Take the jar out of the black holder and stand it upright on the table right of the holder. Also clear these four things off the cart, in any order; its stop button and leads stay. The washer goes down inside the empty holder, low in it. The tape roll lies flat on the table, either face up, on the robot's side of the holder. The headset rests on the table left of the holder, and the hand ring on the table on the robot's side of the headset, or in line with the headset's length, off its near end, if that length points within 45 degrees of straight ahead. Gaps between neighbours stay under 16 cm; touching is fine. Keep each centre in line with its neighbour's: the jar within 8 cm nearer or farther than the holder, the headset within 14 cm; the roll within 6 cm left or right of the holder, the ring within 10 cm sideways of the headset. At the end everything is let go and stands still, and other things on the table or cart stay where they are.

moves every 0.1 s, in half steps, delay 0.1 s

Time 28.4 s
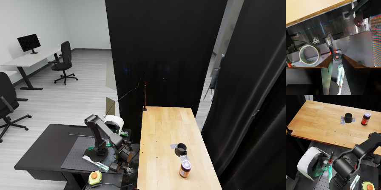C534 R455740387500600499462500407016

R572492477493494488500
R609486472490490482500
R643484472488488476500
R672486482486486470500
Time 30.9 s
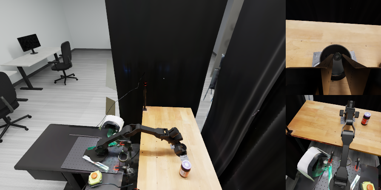C534 R578747427576565502503501400016

R513514503
R514510501500500497500
R518516500
R520522502500500497500
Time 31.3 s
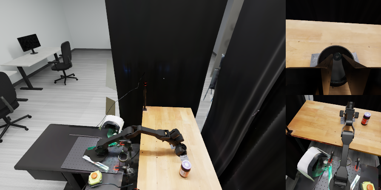C534 R581749427577564502502501400016

R515516503
R508510501
R507506499
R504506502
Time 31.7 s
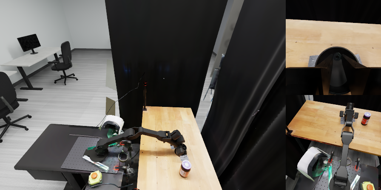C534 R584752427578563503503501400016

R501504502
R500504500500500500514
R500502500500500500512
R500502500500500500506
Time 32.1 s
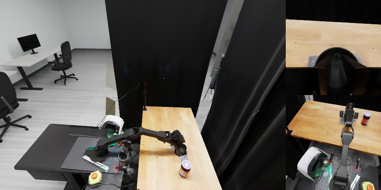C534 R584752428578562503503501400031

R500506500
R500504500
hold
hold
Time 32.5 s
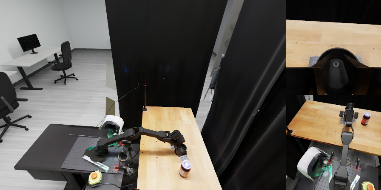C534 R584752428578563503503501400026

R469468500
R439436498
R423418498
R423414498
R456444500
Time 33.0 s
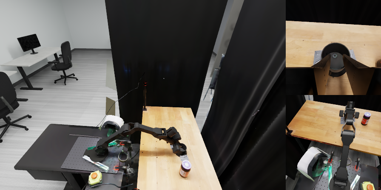C534 R572741427577563502502501400026

R487476500
hold
R500496500
R503496500
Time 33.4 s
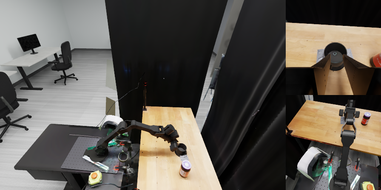C534 R569737427577563503503501400026

R500496500
R500494500
hold
hold
hold
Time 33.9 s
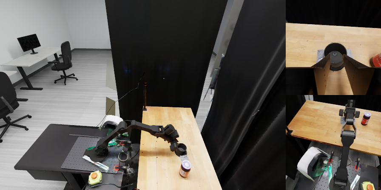C534 R569736427578563503503501400026

R496500495500500503500
R479502484499502506500
R456504469499504511500
R431508454497506518500
R407512444496508524500
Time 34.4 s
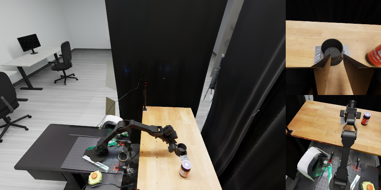C534 R563736423574567501500500400026

R381518438497508528500
R360522437498510533500
R339526441498510535500
R325530448499510537500
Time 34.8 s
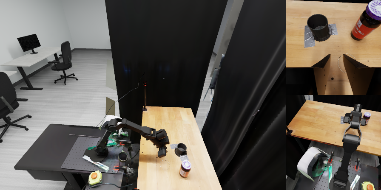C534 R538738410559580495494498400026

R312536458502510537500
R306540469505512537500
R306544481505510537500
R312544495506510536500
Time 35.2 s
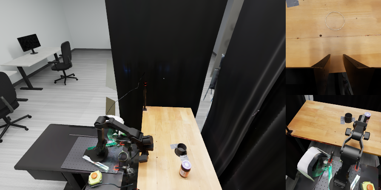C534 R500744402537593493487497401026

R323546506508508532500
R340542513507508528500
R361540517508506525500
R389534516507506521500
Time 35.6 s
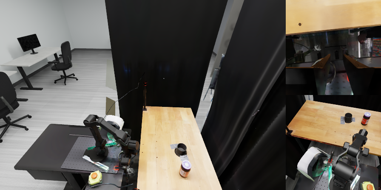C534 R466751404516599496482499402026

R419526515506504516500
R452514511504502507500
R481506505
R496502501
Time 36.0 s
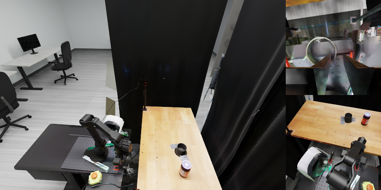C534 R452755406507600499479500402026

hold
hold
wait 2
R500512500
R500524500
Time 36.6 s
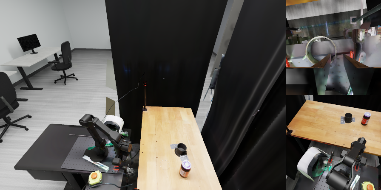C534 R452755406507600499479500402026

R500530500
R500530500500500503500
R500530500
R500530500
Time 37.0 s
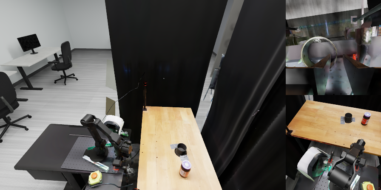C534 R452762406506600499480501402026

R500520500
R500512500
R500508500
R500508500
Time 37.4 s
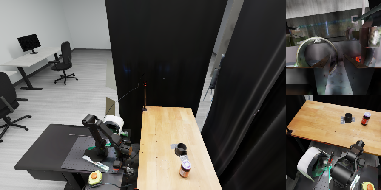C534 R452765406507600499480501402026

R500506500
R500502500500500500474
R500500500500500500474
R498500501500500500488
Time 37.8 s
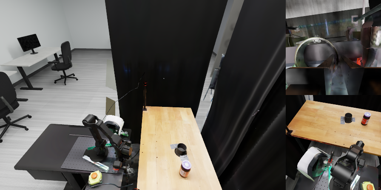C534 R452765406507600499480501402002

hold
hold
hold
R504454499
R512410498
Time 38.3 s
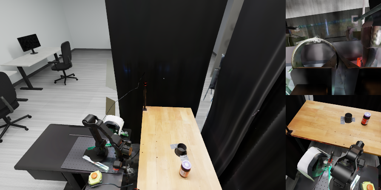C534 R452764406507600499480500402002

R532390497
R547398495
R536438494
R512480498
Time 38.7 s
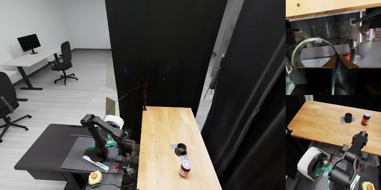C534 R459745405507600499480500402002

hold
hold
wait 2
R507498499
R530496496499498498499
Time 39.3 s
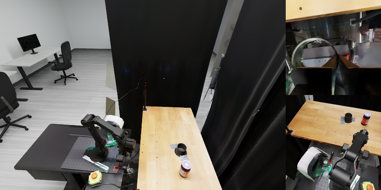C534 R460744405506600499480501402002

R560490494498496494499
R589488494498496491499
R612490498498494488499
R632496503498492488499
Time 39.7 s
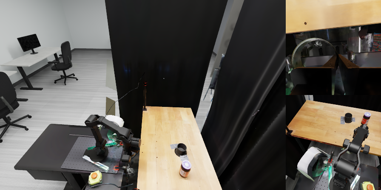C534 R476743404511599498483500401002

R645504512497492487499
R652514520499492486499
R649524530499490486499
R643530535499490486499
